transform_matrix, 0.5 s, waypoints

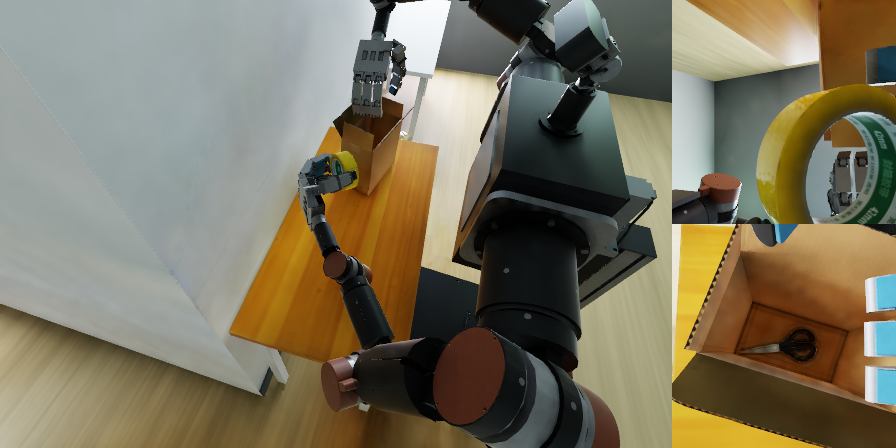R 397 -386 323, -10 -32 -94, -45 -83 33, 60, tips -100 -57 141, -114 -133 143, -86 -147 140, -59 -164 137. L 414 -48 279, -69 -72 -5, 63 -57 -53, 86, tips -102 48 144, -129 162 144, -98 174 142, -56 165 137. Camera 194 601 942, 22 -57 -79, -93 -36 0
right matrix: 0.889 -0.446 -0.103 0.397 -0.453 -0.831 -0.322 -0.386 0.058 0.333 -0.941 0.323; gripper: 0.060; thumb: -0.100 -0.057 0.141; index: -0.114 -0.133 0.143; middle: -0.086 -0.147 0.140; ring: -0.059 -0.164 0.137
left matrix: -0.348 0.633 -0.691 0.414 0.398 -0.567 -0.721 -0.048 -0.848 -0.527 -0.054 0.279; gripper: 0.086; thumb: -0.102 0.048 0.144; index: -0.129 0.162 0.144; middle: -0.098 0.174 0.142; ring: -0.056 0.165 0.137

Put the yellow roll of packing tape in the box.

right matrix: 0.890 -0.445 -0.102 0.398 -0.453 -0.832 -0.321 -0.386 0.058 0.332 -0.941 0.323; thumb: -0.100 -0.056 0.142
left matrix: -0.433 0.577 -0.693 0.409 0.396 -0.568 -0.721 -0.056 -0.809 -0.587 0.018 0.271; gripper: 0.082; thumb: -0.101 0.049 0.144; middle: -0.098 0.175 0.142; ring: -0.055 0.164 0.136
